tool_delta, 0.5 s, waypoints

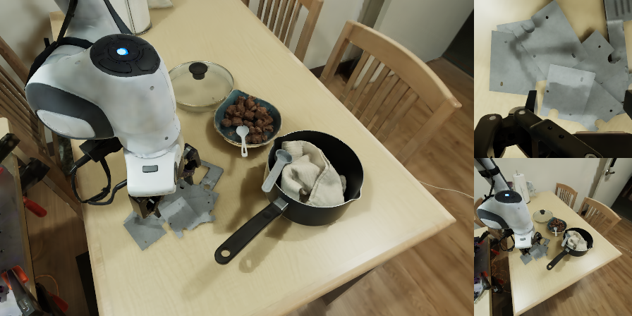R -110 528 305, 1 100 6, 62 -5 78, 87. Camera 586, 3 79 61, 100 -4 0

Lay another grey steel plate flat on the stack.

R476491543500502523501
